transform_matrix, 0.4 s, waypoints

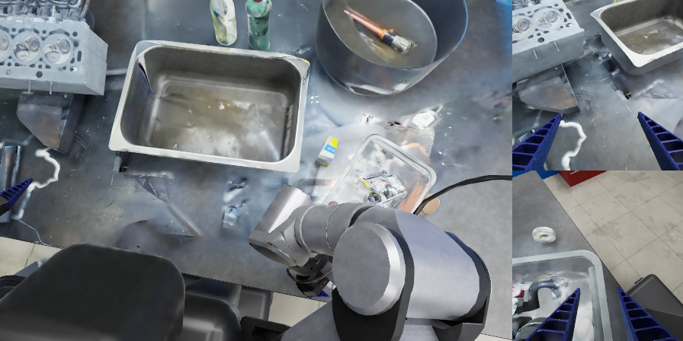R 122 -351 130, -38 -60 -70, -84 55 -2, 50. L 251 420 217, 77 -30 -57, -37 -93 -2, 103. Camera 182 -169 874, 24 6 -97, 17 -98 -2
right matrix: -0.395 -0.837 -0.378 0.122 -0.584 0.546 -0.600 -0.351 0.709 -0.016 -0.705 0.130; gripper: 0.050
left matrix: 0.522 -0.373 0.767 0.251 -0.224 -0.928 -0.298 0.420 0.823 -0.017 -0.568 0.217; gripper: 0.103

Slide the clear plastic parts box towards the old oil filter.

right matrix: -0.394 -0.837 -0.380 0.107 -0.585 0.547 -0.599 -0.371 0.709 -0.014 -0.705 0.089
